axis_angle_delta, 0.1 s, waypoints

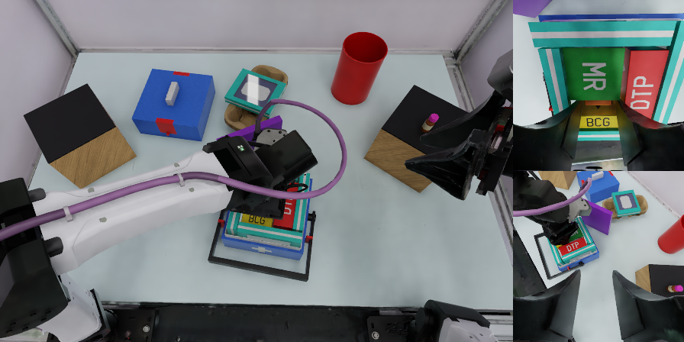R 223 -216 335, 53 76 -38, 82 -57 0, 45. L 226 4 108, 38 -7 -92, -16 -99 1, 45. Camera 0 -2 707, 45 2 -89, 2 -100 -1

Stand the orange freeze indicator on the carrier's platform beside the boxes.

right position: -0.1 0.1 0.1; rotation: -0.30 -0.27 0.92 0.5; gripper: 4.5
left position: -0.3 0.5 3.2; rotation: 0.83 0.50 0.25 0.3; gripper: 4.2
